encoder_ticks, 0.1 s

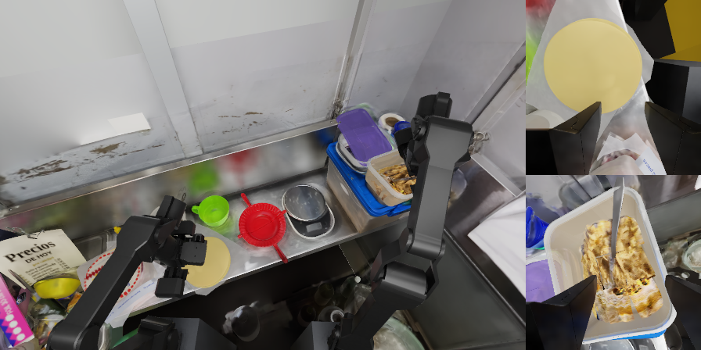R joints -20 105 127 -86 17 63, 356 -410 309, 31 -41 -86, -95 -12 -29, 60. L joints -9 67 54 -73 5 81, 182 188 123, 6 -10 -99, -100 0 -6, 38. Camera -44 -46 814, 62 4 -79, 3 -100 -3
1822,3242,3498,1072,2238,2768,60,1948,2809,2666,1215,2103,2973,38

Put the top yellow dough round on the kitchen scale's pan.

1822,3242,3498,1073,2238,2770,60,1887,2846,2619,1241,2056,3031,39
